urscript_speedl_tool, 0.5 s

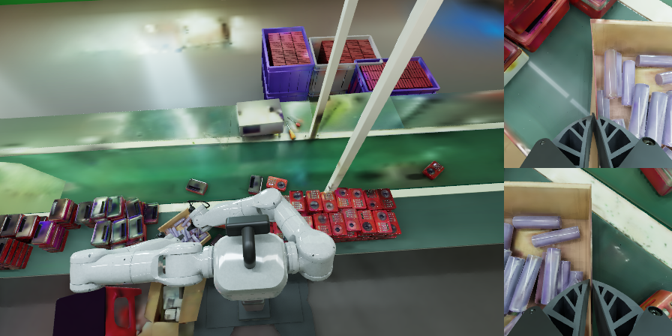R -295 1319 478, -27 92 28, 74 1 67, 2. L -427 1318 362, -30 90 31, 71 0 70, 8. Camera 1378, -1 85 52, 100 2 0

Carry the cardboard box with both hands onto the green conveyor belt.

speedl(in_tool([0.022, 0.011, -0.053, -0.02, 0.00, 0.01]), a=5) # right
rq_move(254) # right
speedl(in_tool([0.024, 0.008, -0.049, -0.01, -0.02, 0.02]), a=5) # left
rq_move(253) # left
